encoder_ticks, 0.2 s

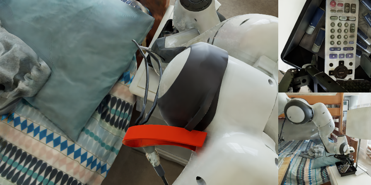R joints -14 63 20 -89 -51 161 15, 718 86 209, 28 3 -96, -42 90 -9, 77. Camera 135 13 1123, 38 15 -91, 36 -93 0
1886,2766,2277,1036,1465,3877,2224,77

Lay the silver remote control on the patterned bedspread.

1886,2766,2277,1036,1465,3877,2226,36
